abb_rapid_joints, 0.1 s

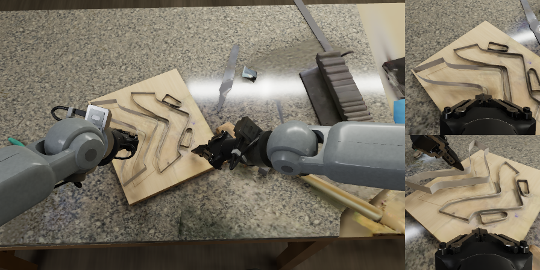R joints 41 38 -95 112 92 -19 4, 512 -28 27, 41 58 -70, 82 -58 0, 0. L joints -49 -45 92 -104 -122 31 -29, 567 111 64, 51 -27 -82, -46 -89 0, 2. Camera 119 26 856, 46 -9 -88, -19 -98 0
T_ROB_R: MoveAbsJ [41.2,37.6,-94.5,111.7,91.8,-19.3,4.4], vmax, fine, tool0;
T_ROB_R: g_MoveTo 0.0;
T_ROB_L: MoveAbsJ [-48.7,-45.0,92.1,-104.4,-122.0,31.3,-29.1], vmax, fine, tool0;
T_ROB_L: g_MoveTo 1.7;

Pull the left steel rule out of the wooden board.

T_ROB_L: MoveAbsJ [-52.9,-34.7,96.9,-107.6,-109.1,35.6,-16.4], vmax, fine, tool0;
T_ROB_L: g_MoveTo 0.0;
